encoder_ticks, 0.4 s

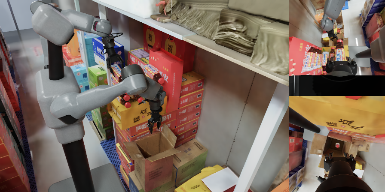R joints 59 64 -116 92 50 -20 -50, 492 -160 477, 0 0 -100, 96 29 0, 62. L joints 63 69 -53 -113 -94 22 55, 359 92 806, 16 -32 -93, -99 -7 -15, 66. Camera -7 -1054 1428, 36 75 -55, 90 -43 0
2716,2778,723,3095,2613,1816,1482,62,2760,2837,1450,764,977,2293,2670,66

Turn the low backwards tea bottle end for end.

2716,2778,723,3095,2613,1816,1482,62,2726,2850,1441,826,987,2312,2768,66
